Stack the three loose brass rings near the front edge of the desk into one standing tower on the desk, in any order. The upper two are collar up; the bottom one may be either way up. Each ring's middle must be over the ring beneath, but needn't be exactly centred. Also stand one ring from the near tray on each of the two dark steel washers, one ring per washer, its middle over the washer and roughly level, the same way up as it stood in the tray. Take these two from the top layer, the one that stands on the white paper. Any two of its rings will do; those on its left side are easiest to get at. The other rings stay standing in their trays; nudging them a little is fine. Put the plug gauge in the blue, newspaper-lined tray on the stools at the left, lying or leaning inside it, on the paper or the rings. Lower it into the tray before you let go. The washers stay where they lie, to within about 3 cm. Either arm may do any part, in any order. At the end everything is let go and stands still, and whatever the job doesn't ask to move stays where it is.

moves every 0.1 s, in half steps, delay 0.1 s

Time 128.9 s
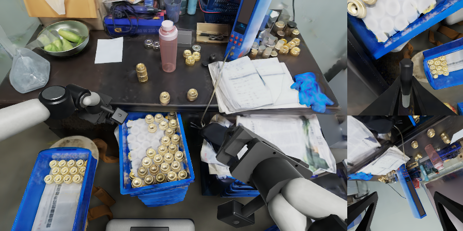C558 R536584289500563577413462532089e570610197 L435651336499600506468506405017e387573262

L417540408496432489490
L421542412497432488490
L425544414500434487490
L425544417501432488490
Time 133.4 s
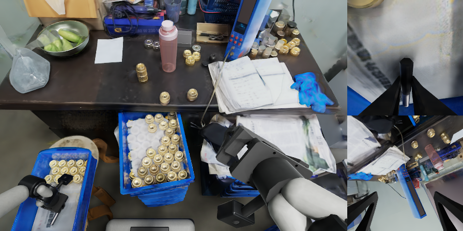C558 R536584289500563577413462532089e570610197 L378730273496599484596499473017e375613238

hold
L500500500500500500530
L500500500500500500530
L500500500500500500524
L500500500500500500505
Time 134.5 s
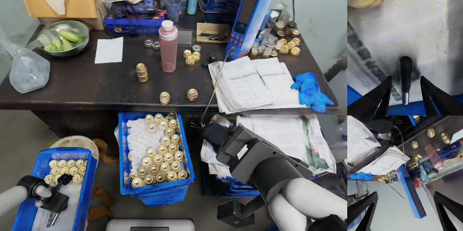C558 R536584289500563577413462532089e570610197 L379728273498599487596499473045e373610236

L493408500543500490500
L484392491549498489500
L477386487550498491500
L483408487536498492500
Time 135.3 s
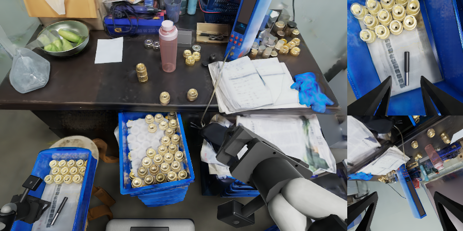C558 R536584289500563577413462532089e570610197 L378699274509594532596500473045e365575224

L504496501
L504496501
L504496501
hold
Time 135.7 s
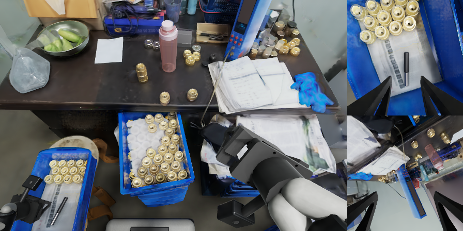C558 R536584289500563577413462532089e570610197 L378698274510594533596500473045e365575224

hold
hold
hold
hold
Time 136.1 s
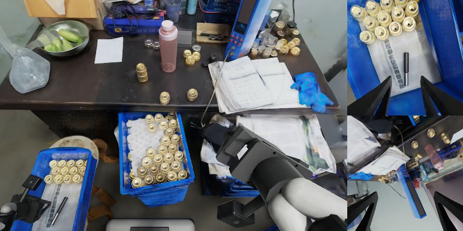C558 R536584289500563577413462532089e570610197 L378698274510594533596500473045e365575224

hold
hold
hold
hold
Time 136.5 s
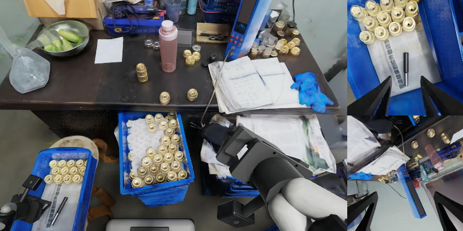C558 R536584289500563577413462532089e570610197 L378698274510594533596499473045e365575224

hold
hold
hold
hold
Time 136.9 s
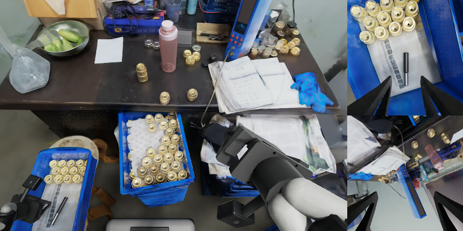C558 R536584289500563577413462532089e570610197 L378698274510594533596499473045e365575224

done
